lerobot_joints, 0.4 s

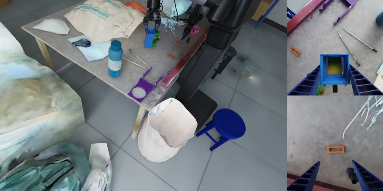R joints -41 -38 65 -122 -34 90 -36, 250 -80 71, 20 9 -97, 47 -88 2, 78. L joints -93 58 -99 -80 105 88 -96, 340 290 195, -38 28 -88, 57 82 2, 59. Camera -246 1158 868, 29 -51 -81, -72 -67 17
{"right_j1.pos": -41.2, "right_j2.pos": -38.0, "right_j3.pos": 64.8, "right_j4.pos": -121.8, "right_j5.pos": -33.5, "right_j6.pos": 90.0, "right_j7.pos": -35.8, "right_grip.pos": 75, "left_j1.pos": -93.3, "left_j2.pos": 57.7, "left_j3.pos": -99.4, "left_j4.pos": -80.2, "left_j5.pos": 105.3, "left_j6.pos": 88.1, "left_j7.pos": -96.3, "left_grip.pos": 57}

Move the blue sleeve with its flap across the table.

{"right_j1.pos": -41.2, "right_j2.pos": -38.0, "right_j3.pos": 64.8, "right_j4.pos": -121.8, "right_j5.pos": -33.5, "right_j6.pos": 90.0, "right_j7.pos": -35.8, "right_grip.pos": 76, "left_j1.pos": -90.6, "left_j2.pos": 52.2, "left_j3.pos": -100.9, "left_j4.pos": -75.0, "left_j5.pos": 103.7, "left_j6.pos": 87.9, "left_j7.pos": -92.8, "left_grip.pos": 18}
